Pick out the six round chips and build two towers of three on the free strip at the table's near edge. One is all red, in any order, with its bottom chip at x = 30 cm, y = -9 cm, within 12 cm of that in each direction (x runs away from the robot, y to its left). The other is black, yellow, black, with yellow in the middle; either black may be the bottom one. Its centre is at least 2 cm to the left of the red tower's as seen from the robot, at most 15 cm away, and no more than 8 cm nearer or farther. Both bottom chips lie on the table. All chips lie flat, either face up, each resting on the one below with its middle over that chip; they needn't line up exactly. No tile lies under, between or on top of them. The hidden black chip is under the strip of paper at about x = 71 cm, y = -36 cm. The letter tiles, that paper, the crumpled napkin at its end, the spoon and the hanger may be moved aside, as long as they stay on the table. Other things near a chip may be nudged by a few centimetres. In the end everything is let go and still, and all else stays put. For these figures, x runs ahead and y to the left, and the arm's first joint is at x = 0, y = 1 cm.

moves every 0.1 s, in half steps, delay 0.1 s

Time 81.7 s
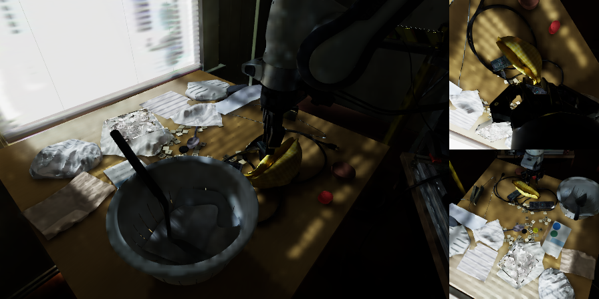C539 R530604382497600501504501400046e613464347

R436506530498486494500
R432508531498486494500
R429508534498486494500
R417506538499482496500
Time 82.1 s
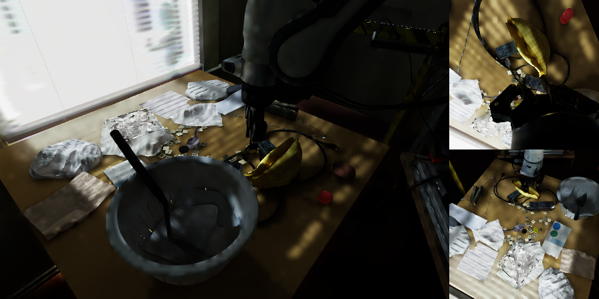C539 R520605387498600501512501401046e606468349

R435506528499486496500
R432508531499486496500
R428510532498484494500
R416508537498482494500
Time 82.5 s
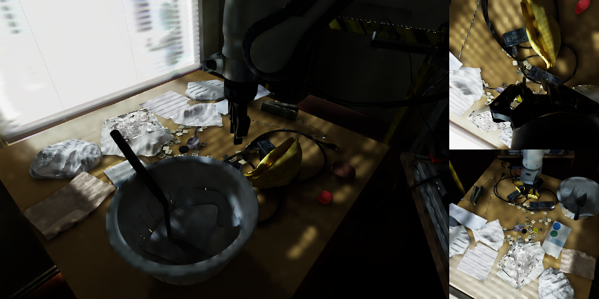C539 R510605392498600501519501402046e600473351

R434508530498486494500
R429514531499486496500
R425520532499482496500
R414522538499480496500
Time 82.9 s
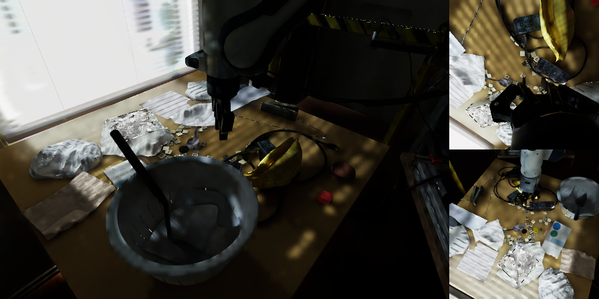C539 R500605397498600500527501404046e594479354

R434518530499484496500
R430526532499488496500
R428534532500490494500
R417540535500488494500
